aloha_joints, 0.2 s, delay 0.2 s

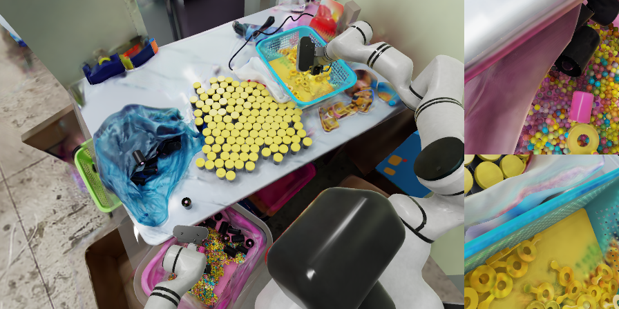R joints 26 68 -100 -54 -131 -56 129, 444 -616 139, 43 -38 -82, 58 -58 58, 26. L joints -36 -108 147 72 137 66 -192, 236 146 -98, 0 0 -100, -76 -65 0, 28. Camera 127 98 838, 32 -31 -89, -70 -72 0
[-0.636, -1.887, 2.557, 1.259, 2.385, 1.153, -3.352, 0.43, 0.451, 1.187, -1.746, -0.935, -2.283, -0.975, 2.243, 0.41]

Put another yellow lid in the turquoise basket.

[-0.648, -1.964, 2.585, 1.276, 2.444, 1.191, -3.442, 0.00, 0.480, 1.146, -1.676, -1.200, -2.132, -1.375, 2.537, 0.41]
